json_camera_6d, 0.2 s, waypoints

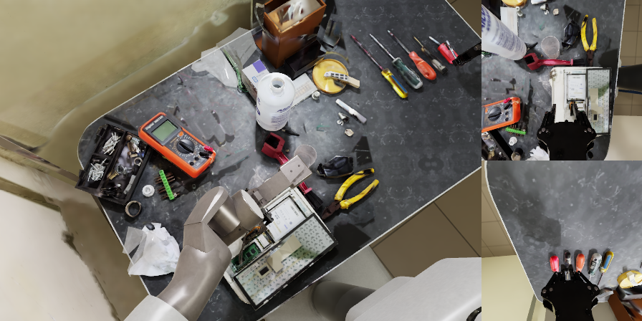R 581 -266 1011, -8 13 99, -86 49 -14, 11. L 45 106 865, 25 7 97, 60 77 -21, 43. Camera 985, -1 -26 -97
{"right": {"position": [0.581, -0.266, 1.011], "rotation": [0.503, 0.861, -0.072, -0.860, 0.491, -0.135], "gripper": 0.011}, "left": {"position": [0.045, 0.106, 0.865], "rotation": [0.761, -0.631, -0.149, 0.598, 0.772, -0.213], "gripper": 0.043}}

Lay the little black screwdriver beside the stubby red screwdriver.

{"right": {"position": [0.622, -0.312, 1.031], "rotation": [0.614, 0.788, -0.048, -0.784, 0.601, -0.152], "gripper": 0.000}, "left": {"position": [0.046, 0.105, 0.864], "rotation": [0.762, -0.630, -0.148, 0.597, 0.773, -0.214], "gripper": 0.044}}
